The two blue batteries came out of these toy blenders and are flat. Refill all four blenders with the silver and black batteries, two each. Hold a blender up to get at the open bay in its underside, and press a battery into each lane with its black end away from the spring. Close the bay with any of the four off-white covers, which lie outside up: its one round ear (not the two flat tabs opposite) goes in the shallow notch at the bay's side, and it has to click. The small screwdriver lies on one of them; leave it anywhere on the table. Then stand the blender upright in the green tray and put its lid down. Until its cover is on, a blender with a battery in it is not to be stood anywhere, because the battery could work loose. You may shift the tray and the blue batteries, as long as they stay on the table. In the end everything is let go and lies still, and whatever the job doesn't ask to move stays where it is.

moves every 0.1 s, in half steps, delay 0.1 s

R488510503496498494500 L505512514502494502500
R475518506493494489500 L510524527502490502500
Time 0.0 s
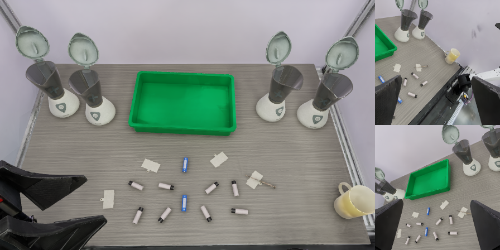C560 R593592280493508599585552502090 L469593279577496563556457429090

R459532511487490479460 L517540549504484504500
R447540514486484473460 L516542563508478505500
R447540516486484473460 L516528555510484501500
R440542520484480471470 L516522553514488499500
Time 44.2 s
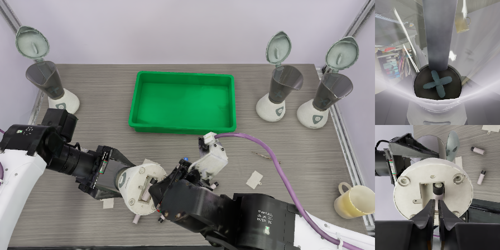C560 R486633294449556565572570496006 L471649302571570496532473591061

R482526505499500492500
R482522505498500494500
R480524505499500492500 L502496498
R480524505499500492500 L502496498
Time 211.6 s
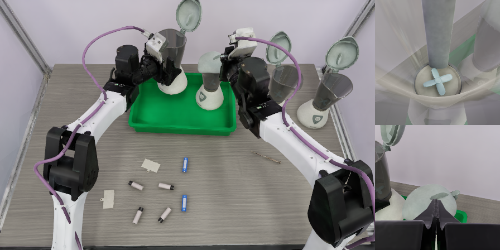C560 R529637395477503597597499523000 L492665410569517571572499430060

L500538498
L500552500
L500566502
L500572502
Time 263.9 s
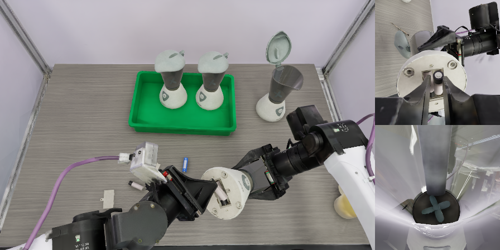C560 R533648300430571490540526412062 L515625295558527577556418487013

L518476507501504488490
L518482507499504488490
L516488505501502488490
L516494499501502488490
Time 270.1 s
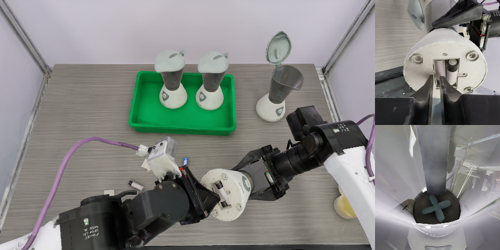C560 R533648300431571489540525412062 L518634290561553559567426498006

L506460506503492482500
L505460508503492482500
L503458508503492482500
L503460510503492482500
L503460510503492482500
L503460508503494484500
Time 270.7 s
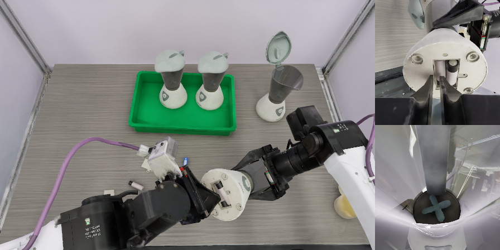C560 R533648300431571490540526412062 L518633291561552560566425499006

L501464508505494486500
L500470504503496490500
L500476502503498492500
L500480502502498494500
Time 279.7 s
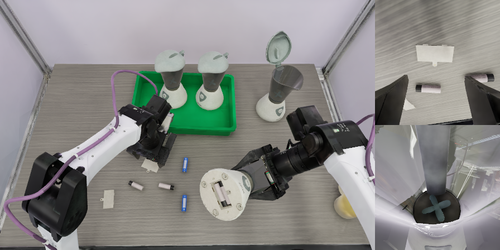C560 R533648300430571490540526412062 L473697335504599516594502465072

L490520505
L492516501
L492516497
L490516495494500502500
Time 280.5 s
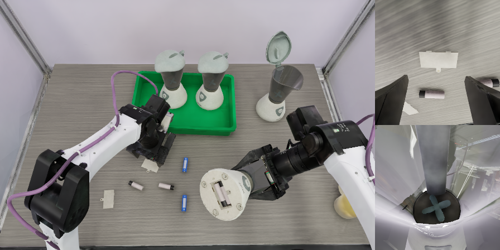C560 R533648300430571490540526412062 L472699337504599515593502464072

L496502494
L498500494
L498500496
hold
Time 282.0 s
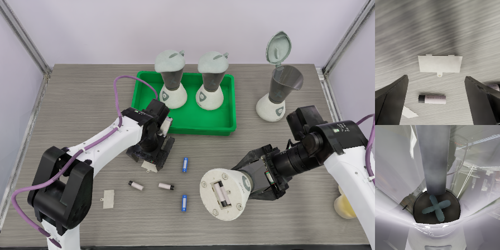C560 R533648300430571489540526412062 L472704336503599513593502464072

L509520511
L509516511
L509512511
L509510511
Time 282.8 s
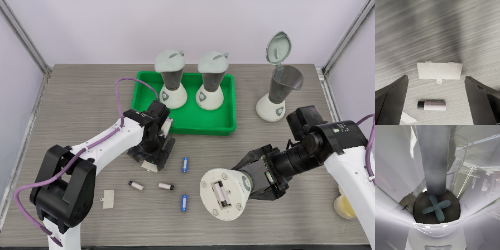C560 R533648300430571489540526412062 L472706336503599513593502464072

L508518507
L506516504
L504512504
L504506504
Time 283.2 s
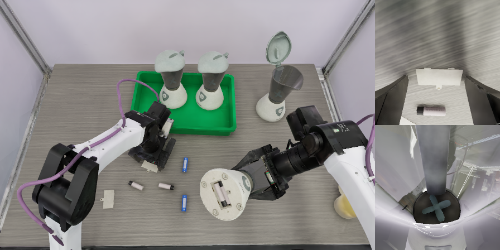C560 R533648300430571489540526412062 L472708337503599513593502464072

L504506504
L506506504
L504506504
L504506504
L504506504
L506506504
L506506504
L504506504502502498460
L504506504502502498460
L504506504500502500460
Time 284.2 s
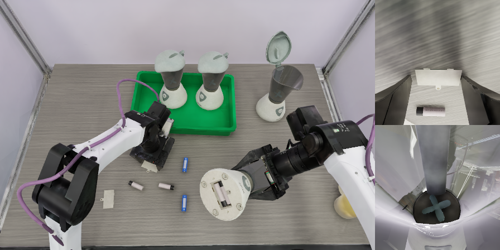C560 R533648300430571489540526412062 L473708337505599513593501463056

L502506504502500500460
L500506504502500502460
L500506504502500502460
L500498504
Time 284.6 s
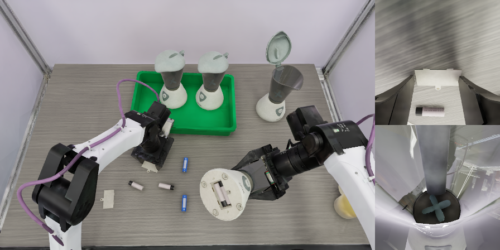C560 R533648300430571489540526412062 L473708337505599513593501463056

L500490504
L500470504
L500450504
R498494502506504500490 L508436503500496496490
R496490504510506501490 L516424503503490492490
R495484512518514503490 L530412498503478482490
R497476520526522506490 L543402489502466476490
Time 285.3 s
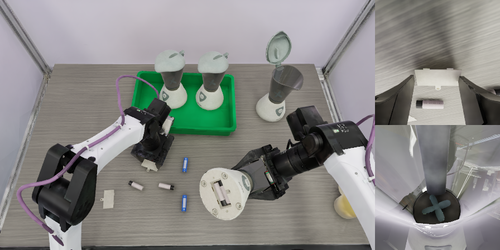C560 R533648300430571491538527411062 L474704336505599511594499466056

R506476534530528508490 L553390488500456468490
R511476547531532508490 L561382490501452464490
R518484563530534508490 L563382488501450462490
R523490574530534508490 L561386484499450462490
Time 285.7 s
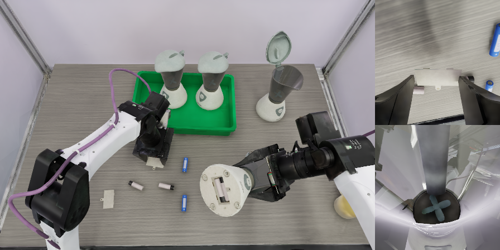C560 R534646303427568508525537411062 L480693335515598512598487485056

R528492580530534508490 L563386482497450462490
R532492584531534508490 L565382483497450462490
R536492587533534508490 L567378487499450460490
R538490589535532509490 L565376487499452460490
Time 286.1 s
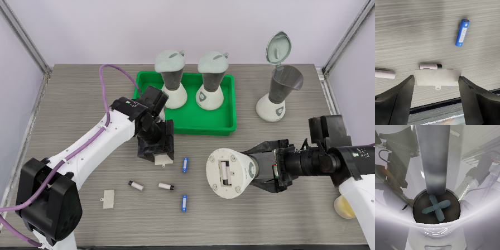C560 R539649313428565524509543410062 L487683333526596513596473508056

R540488593535530509490 L561374486499452460490
R539486597538528507490 L561374488499452458490
R535484601538526507490 L561374490497454458490
R531488604536524507490 L561372492497454456490
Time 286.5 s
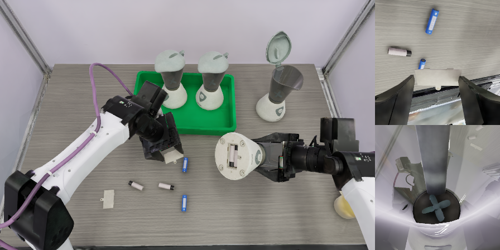C560 R545651323431560540494551414062 L494672331537591517587460530056

R520488608533520508490 L560372498497454456490
R512488611533518508490 L558370500497454454490
R490480610533512508490 L556364506499456454490
R474474608535508511490 L553360512499456452490
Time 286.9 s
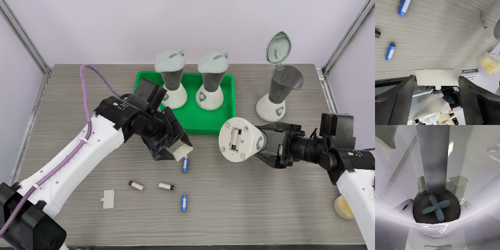C560 R547655336432554549485555418062 L501661330546586522571450549056

R451468601535502511490 L549358517501456452490
R431462591533498510490 L545360519501458452490
R445456570531500508490 L535382515505468460490
R470448556532504504490 L533382516505470462490
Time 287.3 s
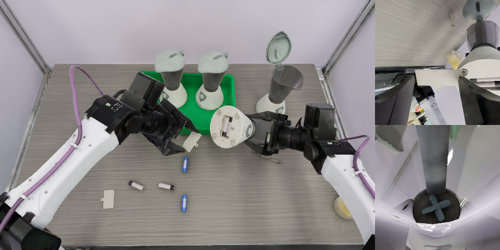C560 R538659345427549547485555418062 L506650333554579529551442564056

R493438548532508500490 L533386516507472462490
R501438542532510498490 L531386516507474464490
R501444538528508498490 L535400516508478467490
R501444538528508498490 L535410516510482471490
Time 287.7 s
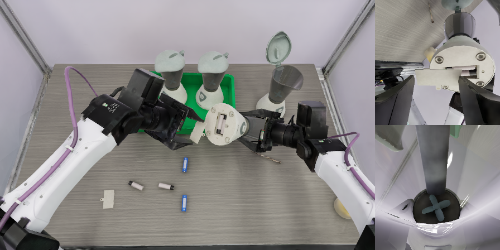C560 R538658346426547548483557419062 L509643335558575533537440571056

R502448534528508498490 L535422516512486475490
R500456528524506498490 L531428516512488477490
R501472518516504497490 L527432518513490481490
R499484508510502499490 L527438520513490483490
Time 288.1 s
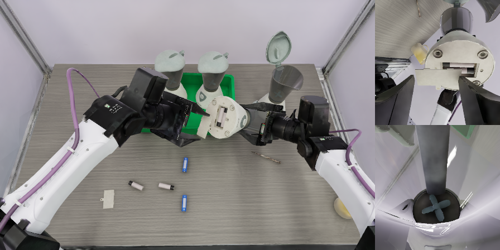C560 R538653350428543555482564426062 L513640337561571536529438573056

R500490504 L527442520511490483490
R500496500 L529448520511490485490
L523454518511492487490
R500500496 L517456517511494489490
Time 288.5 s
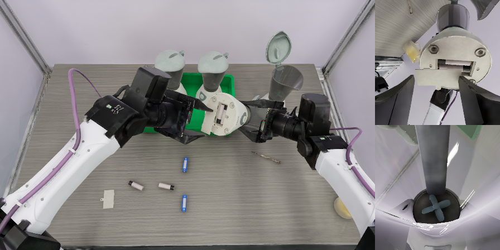C560 R538651351429542556481567428062 L515638338562568538524437574056

R500500496 L513456513511494491490
R500502496 L511456513511496491490
R500502496 L511458511513496491490
R500502496 L511458511513498491490
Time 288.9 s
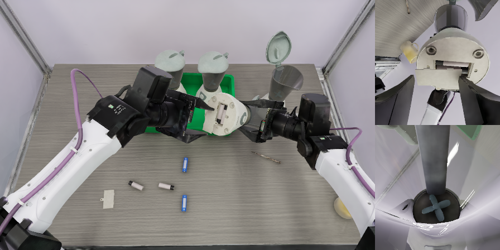C560 R538651351429542556481567428062 L516637339563568539523437574056

R500502496 L509462509511498493490
R498502496 L506470504508498495490
R500502496 L502482502
R500502496
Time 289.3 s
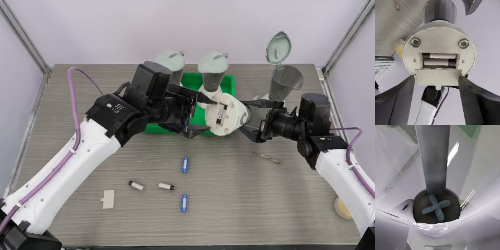C560 R538651351429541557481567428062 L517632340565563543520432571056

R500504496 L498502498
R500504496 L496502496
R500506498 L498502496
R500506498 L498502496
R500506498 L498502496
R500506498 L498502496
R500506498 L498502496
R498506498 L498502496
R500506498 L498502496
R500506498 L496502498
R500506498 L496502498
R500504498 L496502498
R498504498
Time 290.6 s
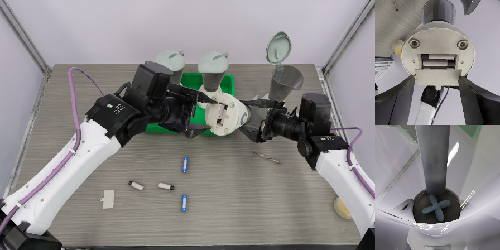C560 R538651351429541557481567428062 L517633340564563543520432571056

R500504498
R500504498
R500504498
hold
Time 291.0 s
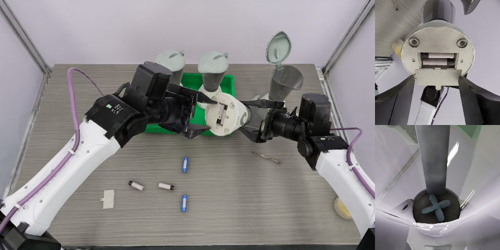C560 R538651351429542556482566428062 L517632339565563543519432571056

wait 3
L504506502
L508508505
L510510507500502500490
L513512509
L519516511502504500490
L519516513
L519516513
L517518513
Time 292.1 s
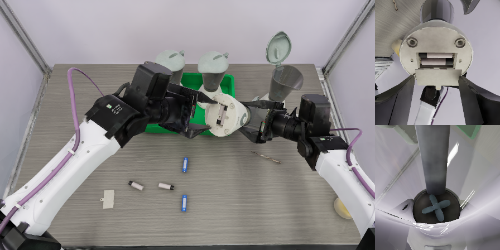C560 R538651351428542556482566427062 L517632340565563543519432571056

L517518513
L517518511
L515516511
L512508505
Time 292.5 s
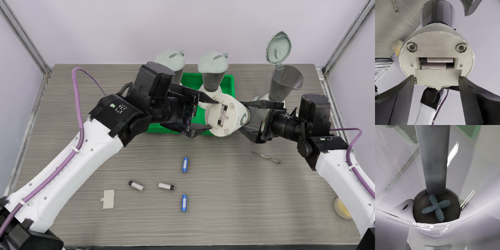C560 R538651351428542556482566427062 L519635341564564542520433571056

L504494502
L500488500
L498490500
L498490500
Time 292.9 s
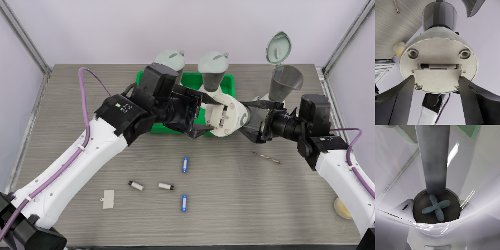C560 R538651351428542556482566427062 L520636341565564542521432570056

L498490500
L498490500
L498490500
L498490500
L498492500
L498494500
L498496498
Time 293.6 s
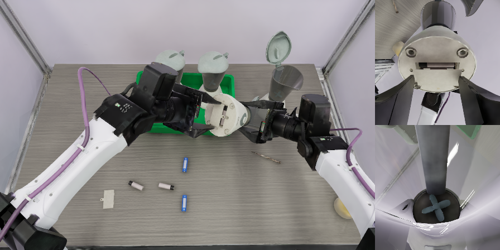C560 R538651351428542556482566427062 L520635341565563542521432570056

L498496498
L498496498
hold
hold
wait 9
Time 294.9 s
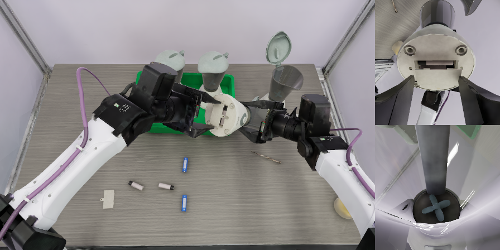C560 R538651351428542556482566427062 L520634341565563543521431570056

hold
L500506498
L500508498
L500508498
L500508498
L500510498
L502510498
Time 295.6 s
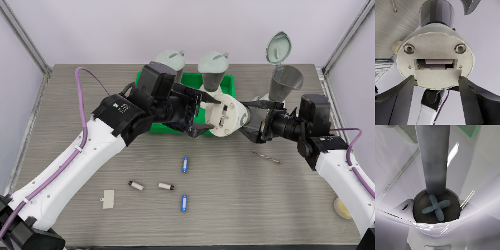C560 R538651351428542556482566427062 L519634341565563543520431569056

L502512498
L502512498
L502510498
L502508500
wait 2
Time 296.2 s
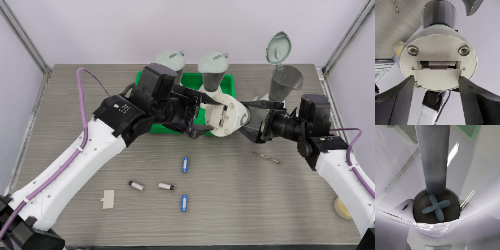C560 R538651351428542556482566427062 L519635341565563542521432570056

hold
hold
hold
hold
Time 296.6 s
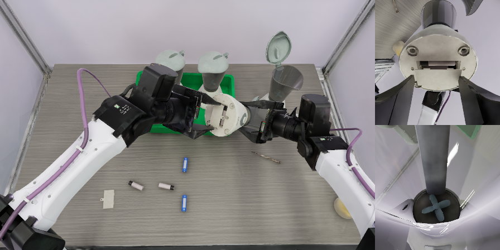C560 R538651351428542556482566427062 L520635341565563542521431570056

L502500500
L502500500498498502490
L504502500
L504502502
L504502504
L504502506
L506504506
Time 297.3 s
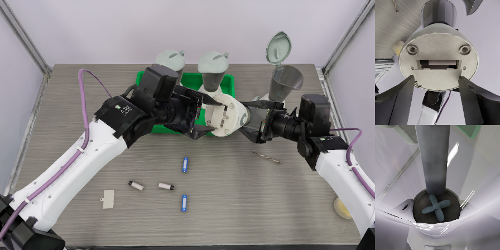C560 R538651351428542556482566427062 L520635340565563543521432570056

L506504506
L508504507
L508506507
L509506509
L509508511
L513510513
L515512513
L519514515
L521512516
L521510514
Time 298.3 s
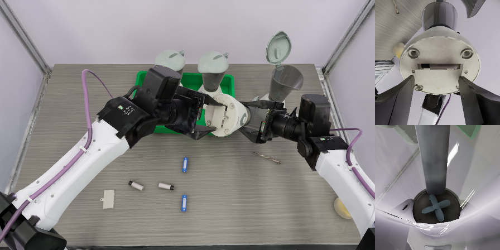C560 R538651351428542556482566427062 L521636341564564544520432570056

L521512512
L519510509
L517508509
L515508509
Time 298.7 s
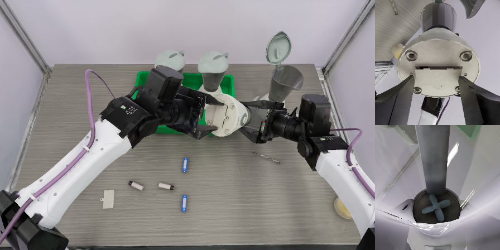C560 R538651351429542556481566427062 L522637342564563544520432570056

L516508507
L516508507
L516508507
L514508507
R496498500 L510506503
R494498498 L506504500
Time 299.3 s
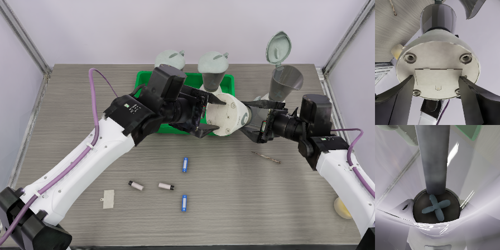C560 R539652351429542557481566427062 L523637343564564543521432570056

R492498497 L504504498
R492498497 L504504498
R492498497 L502500496500498502490
R492498497 L500498494
R492498497 L500498494500498504514
R492498497 L500498494500498502509
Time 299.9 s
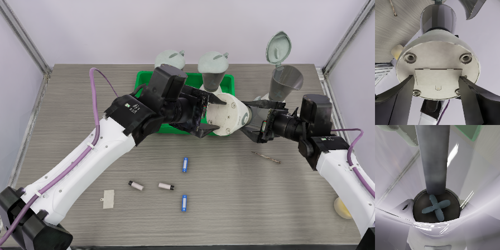C560 R539652351429542557481566428062 L523637343563564544521432570056

R494498498 L498500496500498502508
R496498498 L496504496
R496498498 L496504496
R496496498 L496504496
R496496498 L490500493
R496496498 L483494491
R496496498 L477490486
R496496498 L471486484
R498498498 L473486486500502500500
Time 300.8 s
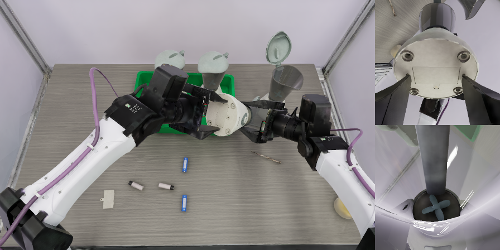C560 R538652351429542557481566427062 L523636342563564544520432570064

L475490488498504498500
R504498502 L477492490498504498463
R506498502 L479492490498504498463
R506500502 L480490493500502498472
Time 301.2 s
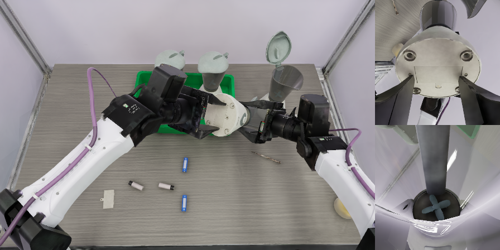C560 R537651351428542556481566427062 L523636341564564543521432571030

R506500502 L480492493
R506500502 L478494494
R506500504 L480494493
R506500504 L484494495
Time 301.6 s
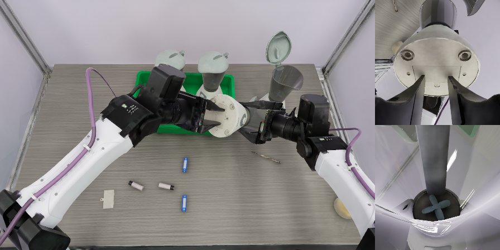C560 R537651350427541555482566427062 L522636340564564542521433571028

R508502507500506498490 L494498500
R509502509500506498490 L504504504
R509502509500506498490 L516512507
R507502509500506498490 L523518510
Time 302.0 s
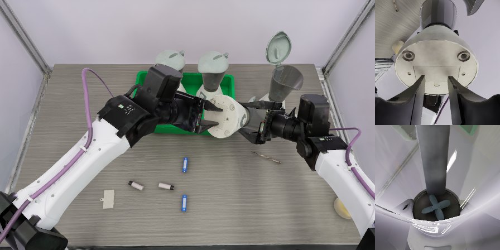C560 R537651350427541554483566427062 L521635340565564542521432571028

R508502507498506498490 L533526516
R506502506 L538532523
R506502506 L538532523
R504502504 L533528518
L529522512
